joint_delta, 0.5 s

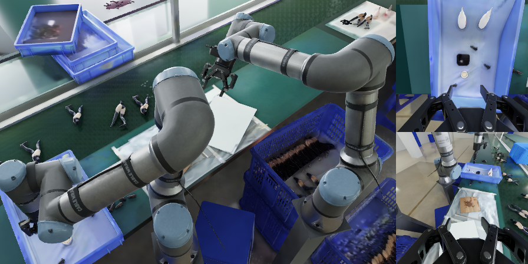R joints -64 -111 -83 -91 133 -112, 496 23 266, -47 52 -71, 74 67 0, 80. L joints 1 -80 -128 -62 90 64, 124 657 142, 0 0 -100, 45 -89 0, 74. Camera -396 299 1096, 64 -16 -76, -24 -97 0

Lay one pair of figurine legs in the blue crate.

R576381634541305447501 L500500499501500500499
